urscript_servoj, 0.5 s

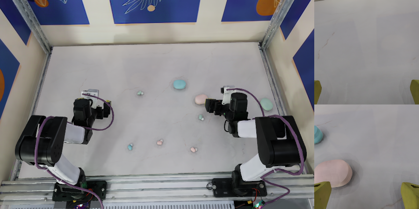R joints 2 88 22 33 -10 6, 370 -268 47, 82 20 -54, 12 -98 -18, 75. L joints -5 93 20 46 -3 5, 378 280 53, 89 -3 -46, -8 -99 -9, 93. Camera -179 -1 959, 51 0 -86, -2 -100 -2
servoj([0.0306, 1.5422, 0.3909, 0.5832, -0.1713, 0.1052]) # right
rq_move(48) # right
servoj([-0.0951, 1.6184, 0.3446, 0.7975, -0.0603, 0.0872]) # left
rq_move(0) # left

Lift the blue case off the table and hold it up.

servoj([0.2710, 1.3896, 0.6777, 0.0185, 0.1073, 0.2759]) # right
rq_move(51) # right
